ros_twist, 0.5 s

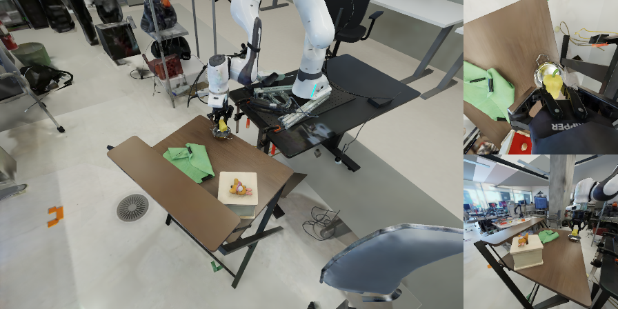R 527 16 79, -1 0 -100, -99 -10 1, 41. Camera 892 842 895, -30 -58 -76, -89 46 0

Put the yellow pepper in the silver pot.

twist: {linear: {x: -0.002, y: -0.002, z: -0.068}, angular: {x: 0.00, y: 0.00, z: 0.00}}
gripper: {position: 0.001}
